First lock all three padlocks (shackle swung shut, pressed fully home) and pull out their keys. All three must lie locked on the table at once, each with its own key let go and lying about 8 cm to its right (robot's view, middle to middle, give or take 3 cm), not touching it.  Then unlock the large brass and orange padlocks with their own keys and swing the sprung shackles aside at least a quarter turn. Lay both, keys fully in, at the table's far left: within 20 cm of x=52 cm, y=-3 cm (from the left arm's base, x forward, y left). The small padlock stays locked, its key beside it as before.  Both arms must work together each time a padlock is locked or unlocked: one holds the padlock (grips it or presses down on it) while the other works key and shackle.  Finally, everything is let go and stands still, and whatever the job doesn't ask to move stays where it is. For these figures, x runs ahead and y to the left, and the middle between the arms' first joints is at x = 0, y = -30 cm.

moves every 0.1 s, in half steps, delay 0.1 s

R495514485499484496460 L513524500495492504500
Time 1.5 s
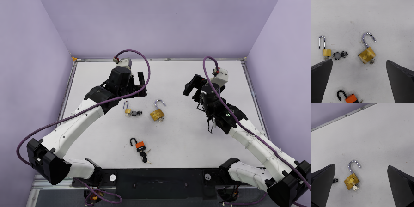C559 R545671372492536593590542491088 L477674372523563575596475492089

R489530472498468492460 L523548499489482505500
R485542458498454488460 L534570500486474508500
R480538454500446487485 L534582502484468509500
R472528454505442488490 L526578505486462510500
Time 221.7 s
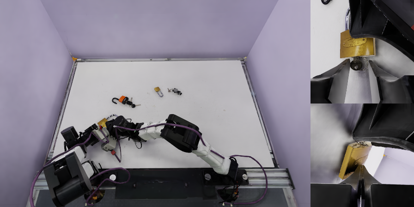C559 R431732355416549522452413511000 L426730350543549576555553435037

R510522491495498489500 L493504498459498468500
R510522491495498489500 L494502495457498467500
R510522491495498489500 L495502491457498467500
R510522491495498489500 L495496491459498466500
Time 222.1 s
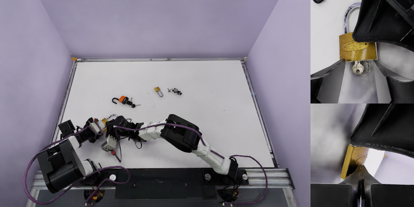C559 R431733355416550522452413511000 L426731351552554566560532427046

R510522491495498489500 L496492493461498466500
R501502498497500497500 L497490490472498475500
R492484502501500502500 L498488488481500487500
R489458503 L500476487492500494500
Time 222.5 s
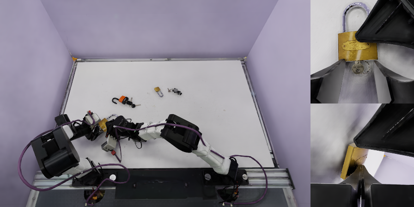C559 R431733355416550522452413511000 L426731352559556558564510424046

R485434505 L499462490495500497500
R494418502 L497462497494498502540
R504404499 L495464504493498506540
R529390493502502508500 L495476506490498509532
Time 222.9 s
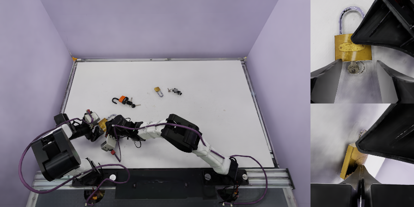C559 R432733355418553521448415512000 L427728351561556556564507423070

R552380491502502512500 L495486504486496510505
R551372495505502517500 L488492502486494510500
R543362516493504527500 L482492503486492515500
R506350534500506535500 L480494504488490514500
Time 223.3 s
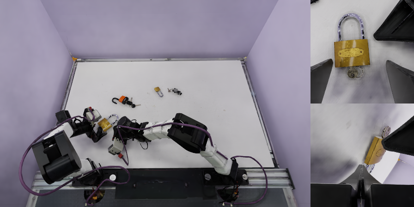C559 R443735349425564515438424518000 L429726352562557553562504422088

R485348540506506540500 L478494504489492514500
R473352543514506540500 L476494503493492512500
R469362534515504537500 L474494504495492512500
R466362533517502537500 L476494503495492512500
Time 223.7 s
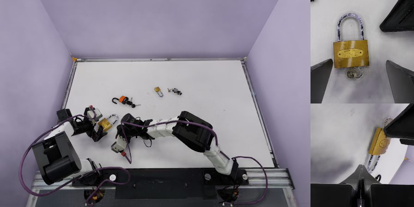C559 R447734349425565513439425525000 L430726352561560552563503422088

R464360534519502536500 L476494503495494512500
R464364532519502536500 L480494502497494509500
R487374533502504535500 L489496503495496510500
R507398538484506530536 L498498501492498509500
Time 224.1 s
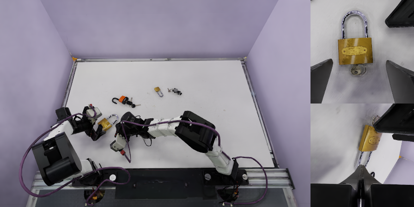C559 R446726350422561513443421524000 L428725352558563552564504423088

R527430540463506524536 L503498503490498507500
R538464535453504516531 L506496507490498507500
R540492521445502510500 L506496507488496508500
R538502509440498508500 L506496507488496508500
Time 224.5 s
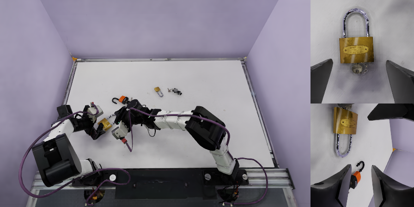C559 R450714358415552510454419537036 L428724353555567550565504424088

R535496504440498508500 L504496507488496508500
R535486504438498510500 L504496507488496508500
R532474509441498511500 L504496507488496508500
R526468511446498514500 L506498505488496508500
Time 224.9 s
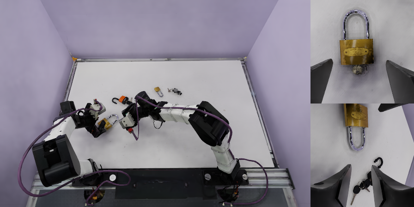C559 R458717361415553497456433560036 L429723354551572546565503424088

R522466510452496514500 L503500503490496507500
R516472504458496513500 L503502503491496505500
R505478496469494509500 L501504502493496504500
R503484495475494507500 L501502504494498502500
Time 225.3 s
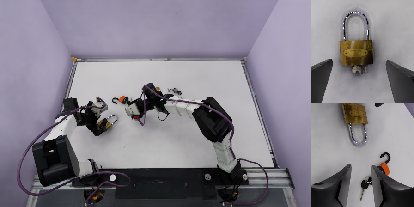C559 R463714364412547487461447575036 L430722355548576544566502425088

R502488499479496506500 L501502504494498502500
R505492503476496505500 L501502504494498502500
R506494505476496505500 L504504505495500504500
R509494510476498505500 L503506503494500502500
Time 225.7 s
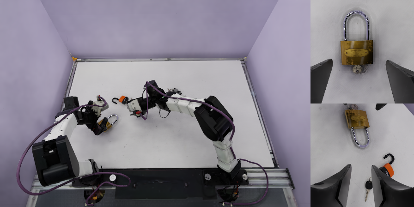C559 R465712363412543482461454580036 L430722355547577543567501425088

R507502508480498504500 L503506503494500502500
R502510501484498501500 L501506502
R496512499490496501500 L501506502
R494512500494496500500 L501506502
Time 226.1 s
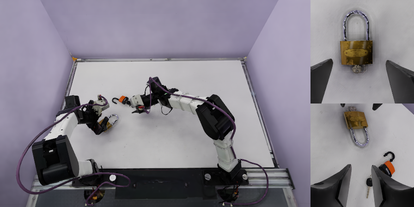C559 R467710365411540480463459583036 L430722355546579542567501426088

R492514500 L501506504
R492514500 L501506504
R492516502 L501502504
R498520501 L499500504
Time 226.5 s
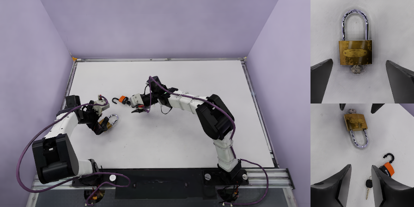C559 R466710365411539478462460583036 L430723355546579540567499426088

R500516500 L499498504
R500504500 L499498504
L499500504
L499498504
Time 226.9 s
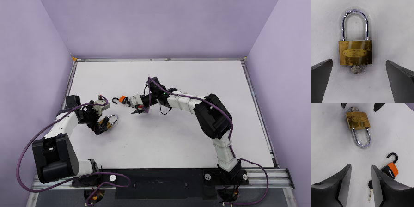C559 R466712365411540477461462584036 L430723355546579540567499426088

hold
hold
hold
hold
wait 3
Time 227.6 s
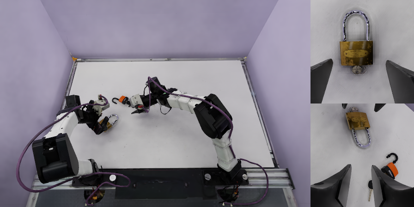C559 R466712365411540477461462584036 L430722356546579541567500426088

hold
L504516507500498500500
L507528515
L507532515
L504538507
L502538499
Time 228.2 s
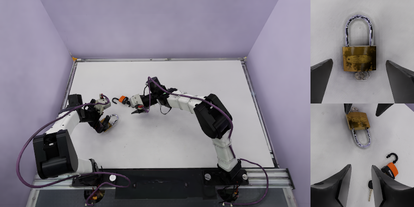C559 R466712365411540477461462584036 L431724359546579541566501425088

L502540493
L503534489
L503532489
L503530489
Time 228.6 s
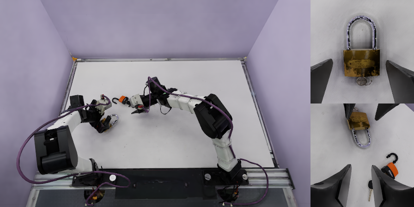C559 R466712365411540477461462584036 L431728360545578542567501426088

L502534487
L504536484494496500500
L503532482494496500500
L501524483
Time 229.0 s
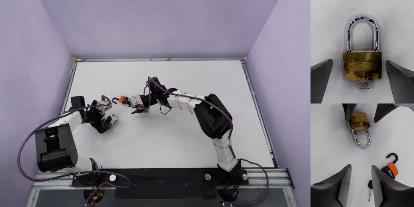C559 R466712365411540477461462584036 L431730360545578542567501426088

L502518485
L501516483
L501518481
L502518480
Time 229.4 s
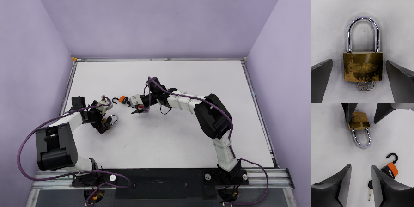C559 R466712365411540477461462584036 L431731361545578543568502426088

L501516483
L501508489
L499502496
hold
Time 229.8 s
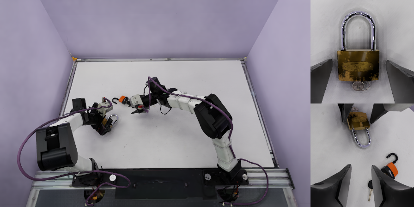C559 R466712365411540477461462584036 L431733358545579541568500427088

hold
L502500499500500500460
L502500499500500500460
L500500500502500499460
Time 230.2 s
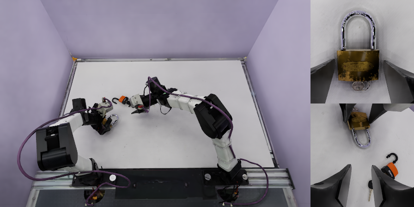C559 R466712365411540477461462584036 L431733358545579541568500427073

L500500500500500500460
L500500500500502500460
L502500499502502499460
R499500498500500500508 L505470503501506496490
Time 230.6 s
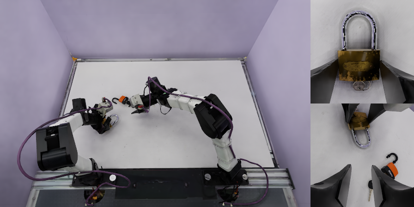C559 R466712365411540477461462584036 L431733358545579541568500427067

R501500498500500500508 L512440505502512491490
R501500498500500500506 L515428508503516489490
L528420523508528479490
R501502498 L540420536516538468490
